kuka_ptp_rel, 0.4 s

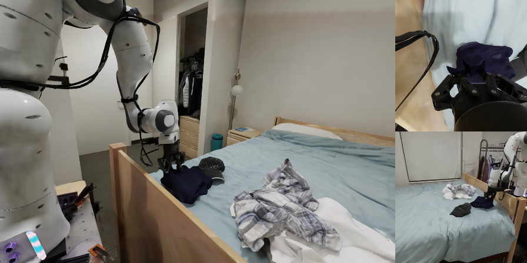R joints 16 17 -6 -143 -19 161 116, 468 74 88, 6 -13 -99, 100 6 5, 55. Camera 90 -509 487, 64 73 -26, 76 -64 7

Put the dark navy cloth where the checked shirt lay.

PTP_REL {A1 -0.05, A2 -0.12, A3 0.09, A4 -0.03, A5 -0.03, A6 -0.08, A7 0.06}
GRIP(55.2)
